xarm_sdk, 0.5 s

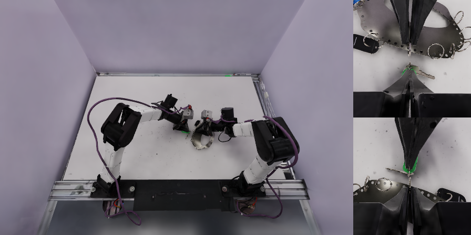R 296 -106 45, 15 92 -36, 99 -16 -1, 2. L 304 -56 36, -24 -84 -48, -97 18 16, 2. Camera -110 11 854, 52 -1 -86, -1 -100 0
right.set_servo_cartesian([295.9, -106.5, 45.2, -178.9, -69.2, 79.5])
right.set_gripper_position(19)
left.set_servo_cartesian([303.9, -55.9, 35.6, 161.4, -59.4, -84.5])
left.set_gripper_position(17)

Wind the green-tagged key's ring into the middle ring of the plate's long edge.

right.set_servo_cartesian([295.9, -106.5, 45.2, -178.9, -69.1, 79.4])
right.set_gripper_position(0)
left.set_servo_cartesian([303.7, -57.6, 36.0, 162.1, -60.0, -85.8])
left.set_gripper_position(0)
